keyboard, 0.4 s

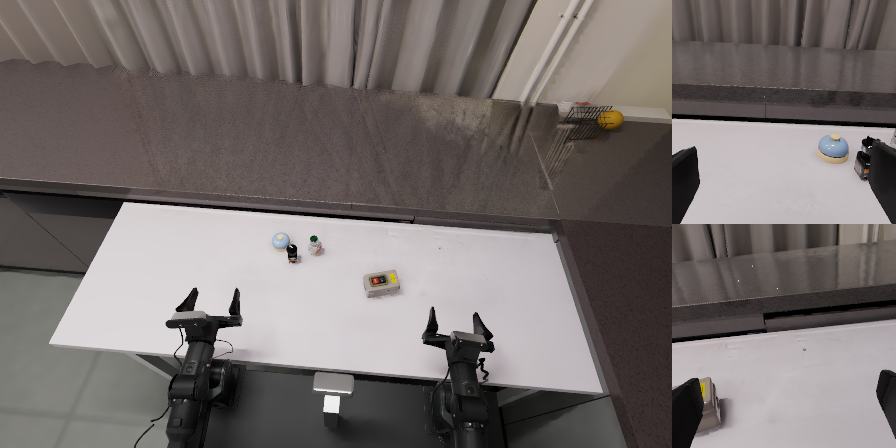R 306 842 316, 10 16 98, 99 7 -11, 100. L -283 830 365, 4 10 99, 100 -4 -4, 100. Camera 1015, 2 82 57, 100 -2 0

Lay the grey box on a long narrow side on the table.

L> d24 r16 w5 k3 e8 j4
